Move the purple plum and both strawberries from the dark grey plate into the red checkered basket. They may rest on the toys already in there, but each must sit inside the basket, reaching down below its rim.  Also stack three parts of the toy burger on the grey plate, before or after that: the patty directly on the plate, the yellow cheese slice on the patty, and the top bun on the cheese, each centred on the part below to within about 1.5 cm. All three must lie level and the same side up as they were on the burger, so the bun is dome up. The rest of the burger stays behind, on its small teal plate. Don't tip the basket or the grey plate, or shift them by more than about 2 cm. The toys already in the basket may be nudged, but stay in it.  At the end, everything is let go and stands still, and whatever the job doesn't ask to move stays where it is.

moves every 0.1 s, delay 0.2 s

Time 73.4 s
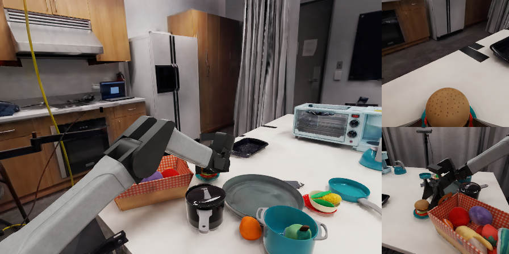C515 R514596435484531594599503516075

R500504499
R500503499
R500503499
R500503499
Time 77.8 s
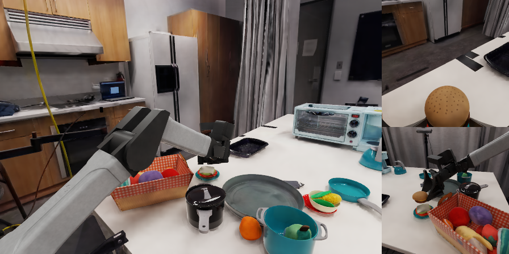C515 R515586435487531594599501513060

R498508501
R498507501
R499507500
R499507500
R500507500
R500507500
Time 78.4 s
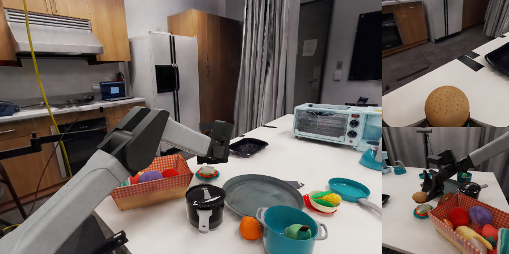C515 R514586435487531594599502514060

R502498496
R505488493
R508476489500503500500
R510465486501506500500
R515455482501510499500
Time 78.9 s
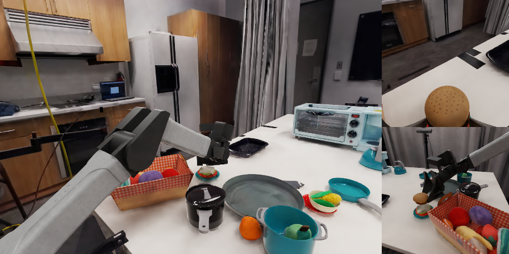C515 R514588434486533593599504513060

R521446477502513498500
R529441473503517496500
R534442469503520496500
R538451465502523496500
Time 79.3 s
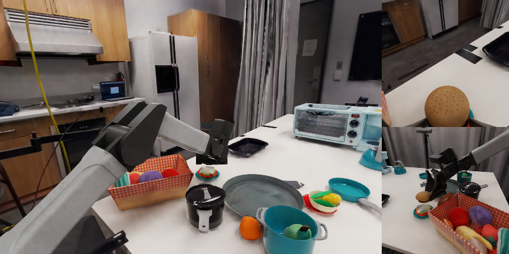C515 R515583430493535593600507505060

R541457463502525495500
R534464472503520495500
R536467471503521495500
R538468469503523494500
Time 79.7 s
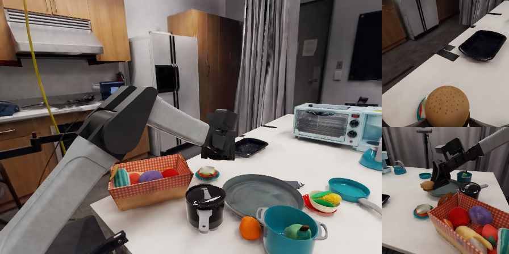C515 R524578420512539591599507484060

R531468474504518494500
R535469471504520493500
R539469469505522493500
R534470472505519493500
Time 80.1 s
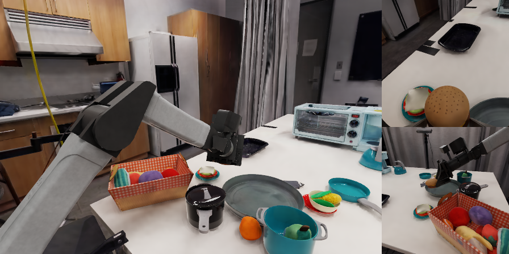C515 R530579413526542587595506468060

R536474470504519493500
R538477469504519492500
R534477472504517492500
R535482471505516493500
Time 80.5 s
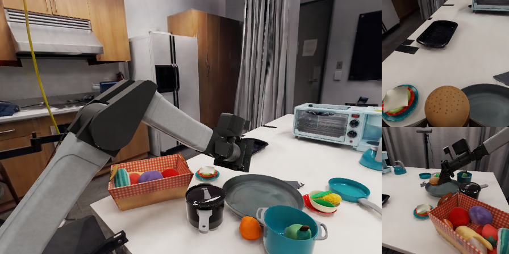C515 R537582407539544581589505454060

R535487470505514493500
R530487475505511493500
R527495478504508494500
R523501482504505494500
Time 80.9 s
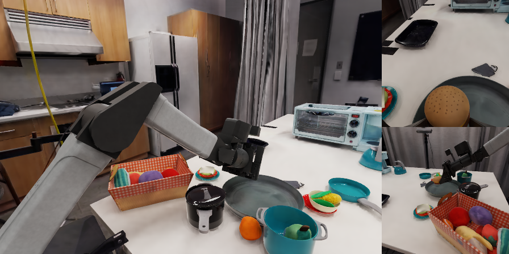C515 R544584399551544574582503442060

R519506486503503495500
R515514487502502497500
R511517488501501498500
R509514490502501497500
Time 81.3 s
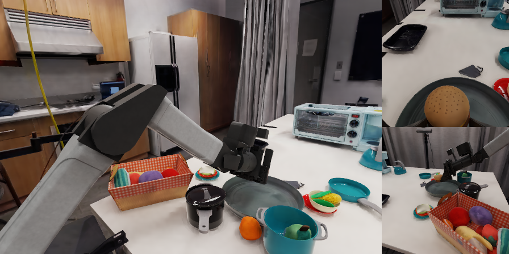C515 R550585395556541572579502438060

R509509491502501497500
R509503493502500496500
R508501494502500496500
R508502494502500496500
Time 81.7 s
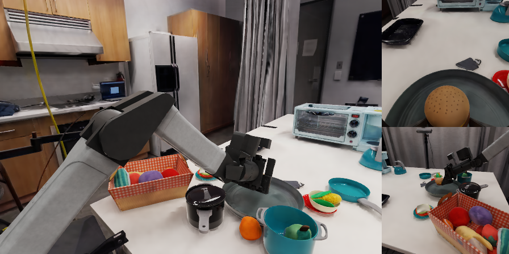C515 R551591394556542572578502437060

R507504494502500496500
R507506493502500497500
R506505493
R506502493
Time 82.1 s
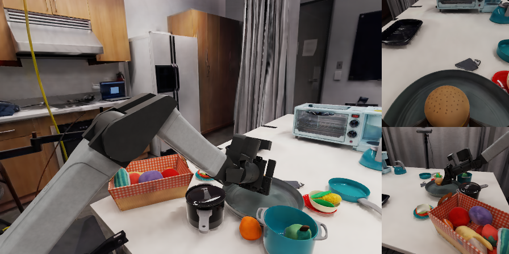C515 R551592394557540572578502437060

R506498493502500497500
R506497494502500497500
R506498493501500497500
R505498493
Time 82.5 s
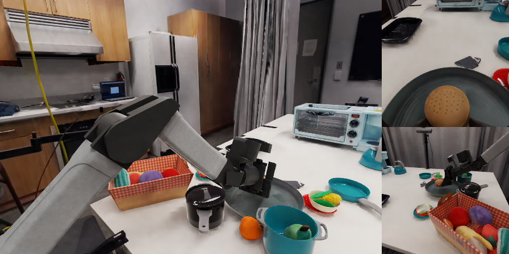C515 R551593394557540572578502437060

R505498494
R503497497
R501496501
R499497502
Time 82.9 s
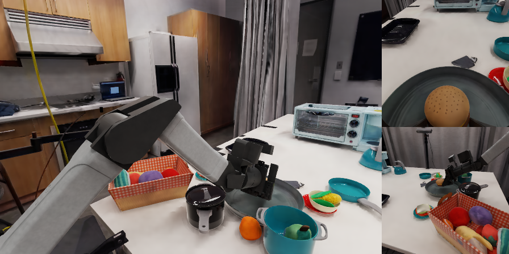C515 R553593391558539571577502436060

R498499502
R498499502
R498499501
R499499501
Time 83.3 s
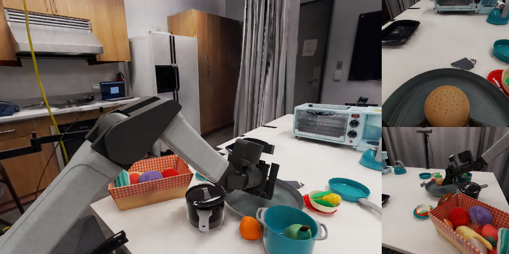C515 R553593391558538572578501437060

R499499502
R499499502
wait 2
R500504500
R500510500
R500515500
R500518500
R500520499
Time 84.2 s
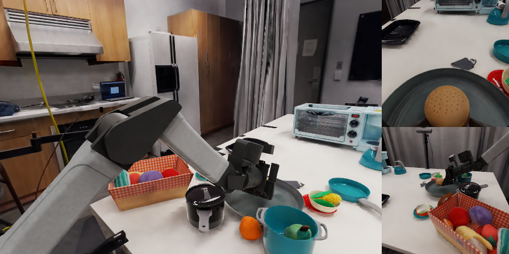C515 R553593392558538572578501437060

R499520499
R499517499
R500514500
R500513499
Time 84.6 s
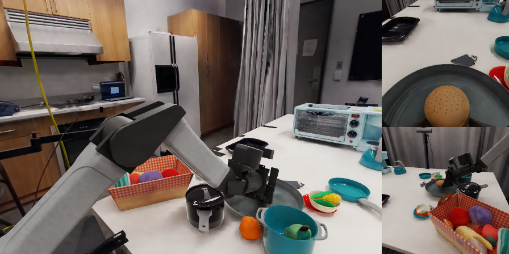C515 R553597391558538572578501437060

R500513500
R500513500
R500513500
R499512499
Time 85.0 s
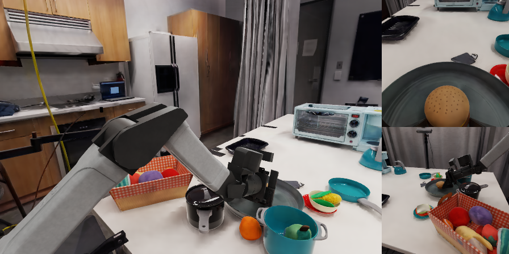C515 R553599392558538572578501437060

R499509500
R499508500
R500507500
R500508499
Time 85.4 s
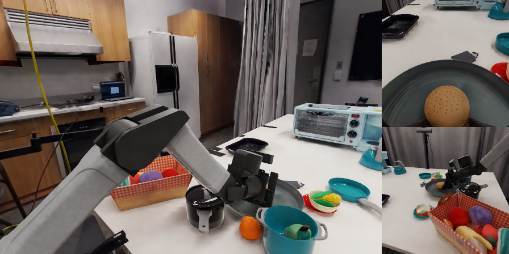C515 R553600391558538572578501437060

R500507499
R500505499
R499502500
hold
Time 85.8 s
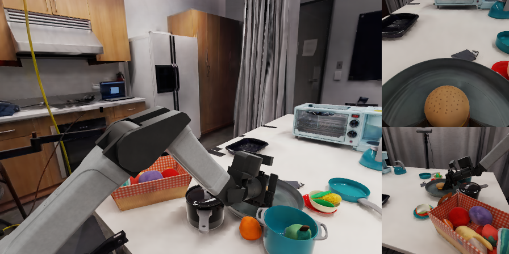C515 R553602391558539572578501437060

hold
hold
hold
R500499500500500500515
